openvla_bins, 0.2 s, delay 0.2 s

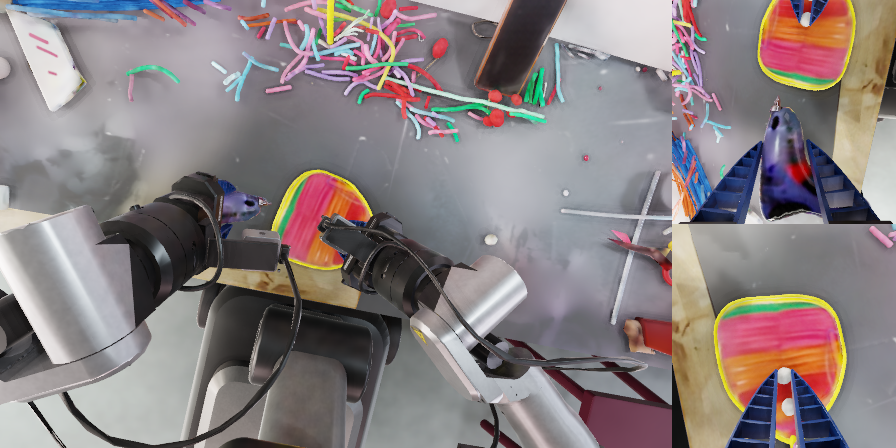R 9 14 675, -49 -30 82, 52 -86 -1, 15. L -156 -22 556, 13 -27 95, -16 94 29, 51. Camera 699, 8 6 -99

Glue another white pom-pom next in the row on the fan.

141 132 106 127 128 128 89 128 128 128 128 128 128 22
